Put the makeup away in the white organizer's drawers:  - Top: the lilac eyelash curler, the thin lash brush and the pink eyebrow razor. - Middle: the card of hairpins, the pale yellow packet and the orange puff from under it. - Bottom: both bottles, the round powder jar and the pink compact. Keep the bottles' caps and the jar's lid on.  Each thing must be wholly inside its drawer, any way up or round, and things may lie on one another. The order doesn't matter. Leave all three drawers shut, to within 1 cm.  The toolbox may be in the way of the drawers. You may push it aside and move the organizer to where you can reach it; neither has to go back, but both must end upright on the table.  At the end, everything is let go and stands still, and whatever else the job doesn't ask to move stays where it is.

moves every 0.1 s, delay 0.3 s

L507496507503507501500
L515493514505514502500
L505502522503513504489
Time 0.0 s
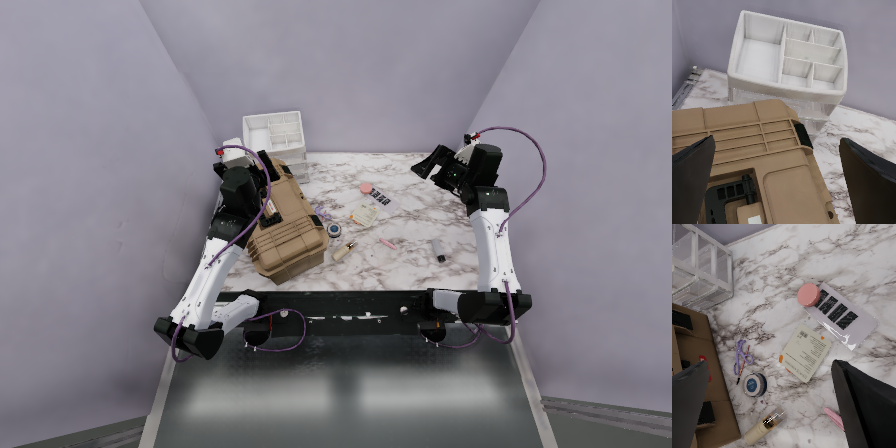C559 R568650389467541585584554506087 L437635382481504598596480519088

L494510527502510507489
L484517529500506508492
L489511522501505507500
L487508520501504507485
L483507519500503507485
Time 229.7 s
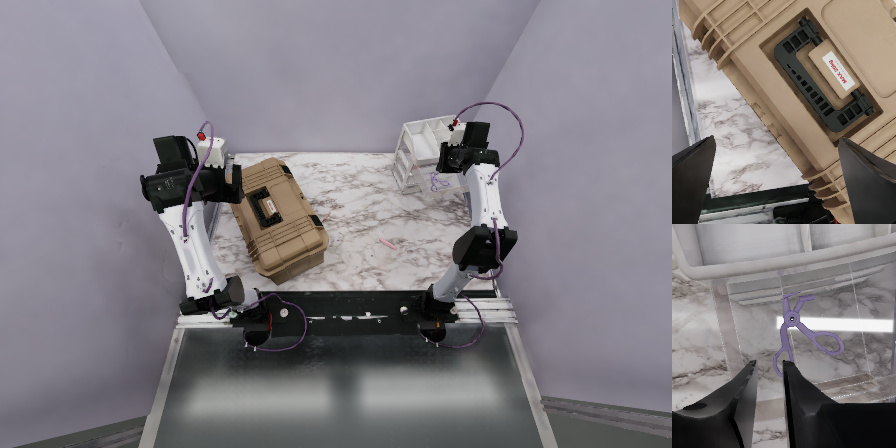C559 R589672413495571570600501506017 L421644362511571570599499486086

R478510494495513503500
R477513494495513503500
R475515495495513503500
R469518495495514503500
R476518496495511502500
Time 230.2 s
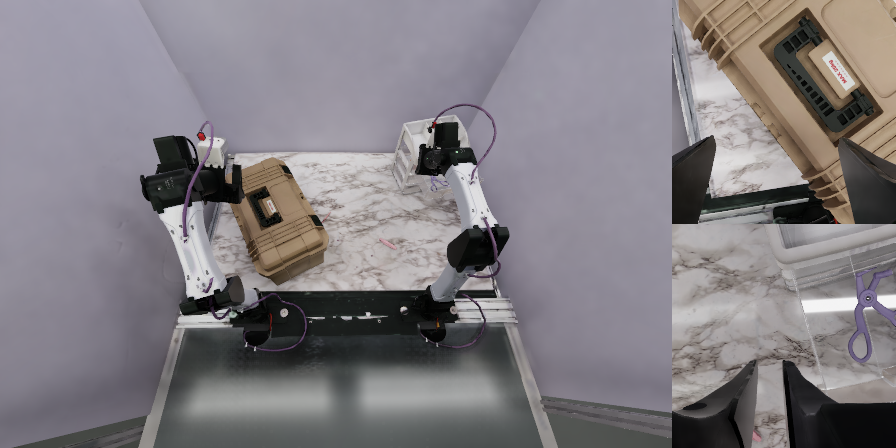C559 R573674410497574567600508497017 L421644362511571570599499486086

R476524496494511502505
R477529497493511501505
R472535497492513501500
R477532498493510500500
R476534496492510501500
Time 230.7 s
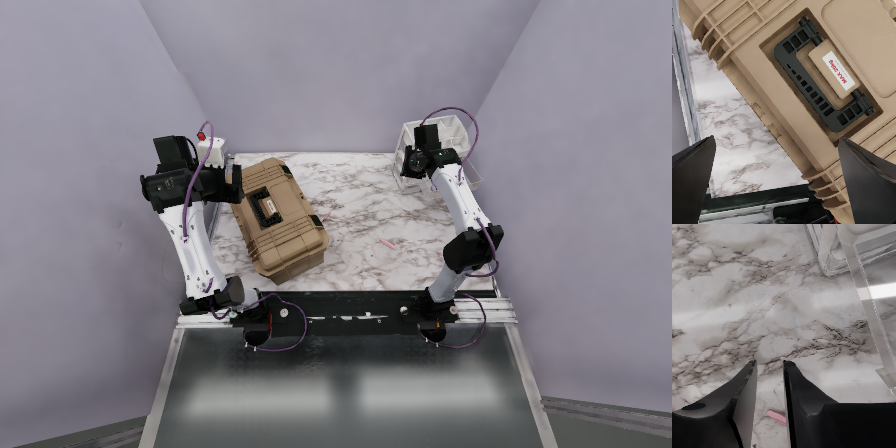C559 R561675408498575566598513487021 L421644362511571570599499486086

R479535495492511501500
R476537494492513501500
R480535495492511499500
R477537493491510499500
R478537493491511499500
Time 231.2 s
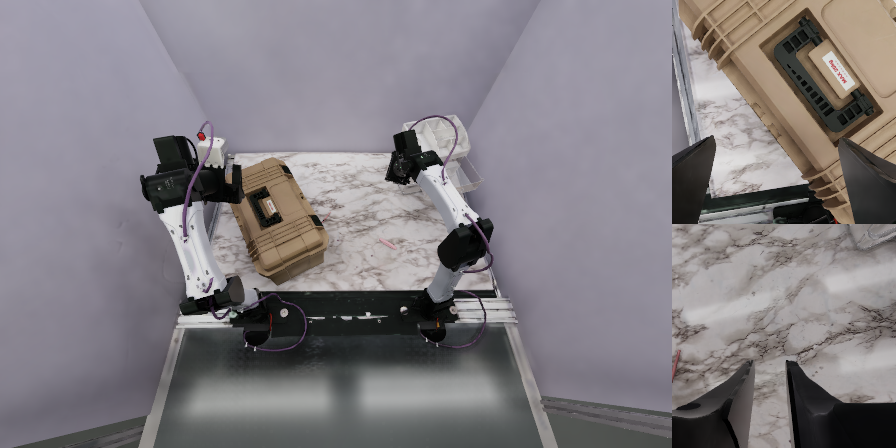C559 R549682406498579562597517481021 L421644362511571570599499486086

R476538492491512499500
R483532494493511498500
R479531493493510499506
R478529494493511499506
R474531493493512499500
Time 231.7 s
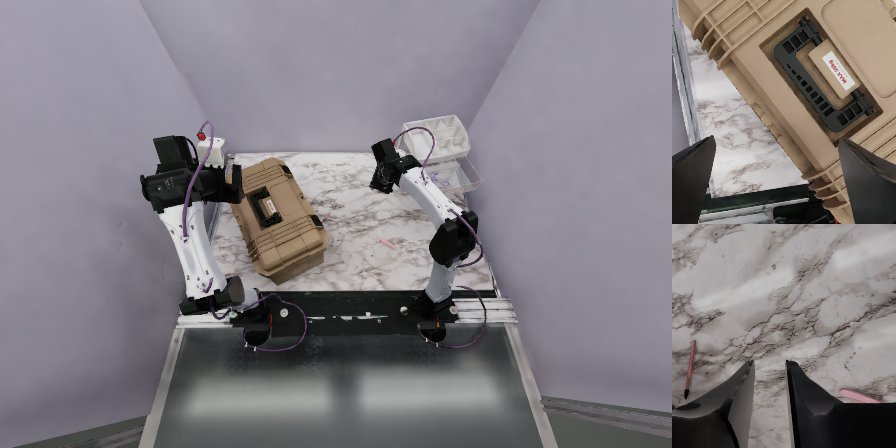C559 R535693401499585553594518472021 L421644362511571570599499486086

R482526497494511498500
R479525494494510498500
R479523494494511498500
R474525494494512498500
R483522496495510497500
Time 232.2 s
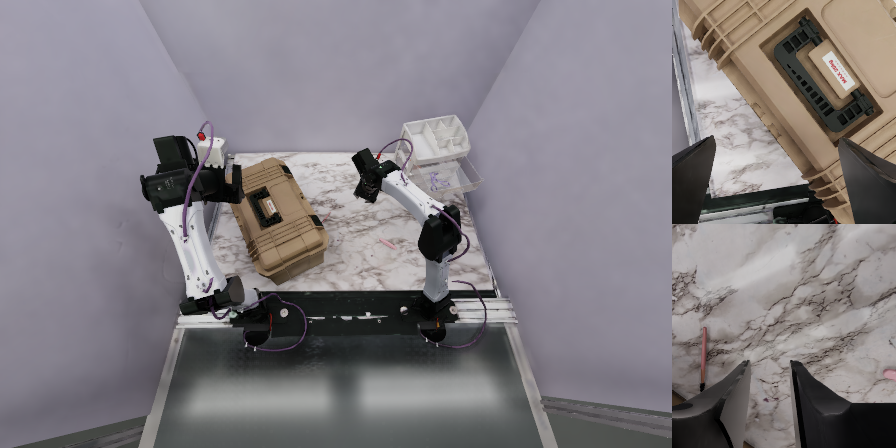C559 R524702397501589546592518464027 L421644362511571570599499486087

R481525492493510496500
R481525491492511496500
R476526491492512496500
R471528494494510497500
R467528496495507498500
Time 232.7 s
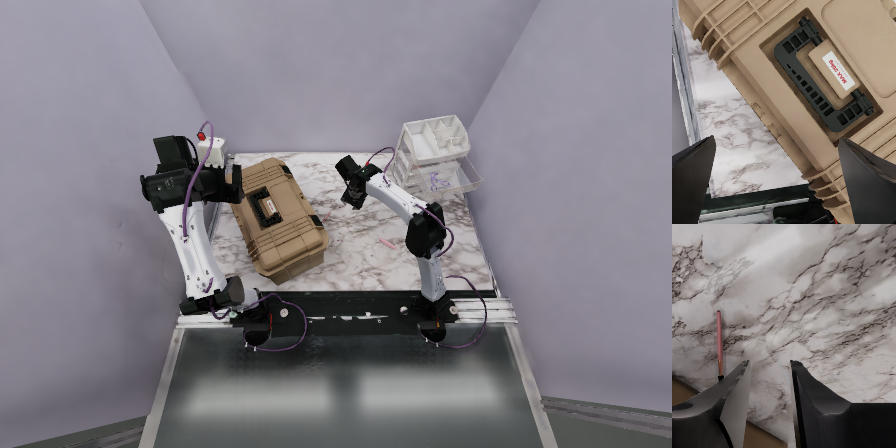C559 R511708394502592539587518454027 L421644362511571570599499486087

R467523501498506499500
R478517504499505499500
R485519504499504499500
R491521503498504498500
R491523504498503498500
